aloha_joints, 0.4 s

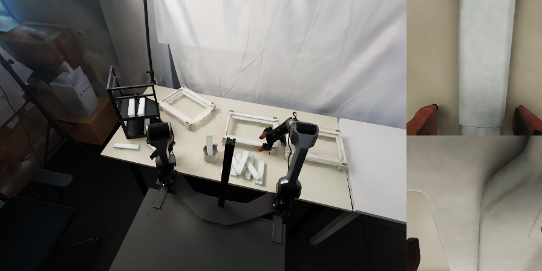R joints 4 113 -62 41 52 64, 333 -169 45, 0 50 -86, -100 -1 0, 91. L joints 28 75 -13 6 31 -37, 111 374 22, 4 11 -99, 85 -52 -3, 55. Camera -542 -38 1048, 64 17 -75, 25 -97 0
[0.497, 1.302, -0.233, 0.104, 0.548, -0.650, 0.56, 0.067, 1.970, -1.085, 0.718, 0.907, 1.116, 0.92]

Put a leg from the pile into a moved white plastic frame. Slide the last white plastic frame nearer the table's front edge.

[0.490, 1.294, -0.231, 0.123, 0.520, -0.676, 0.57, 0.068, 1.976, -1.081, 0.718, 0.907, 1.117, 0.93]
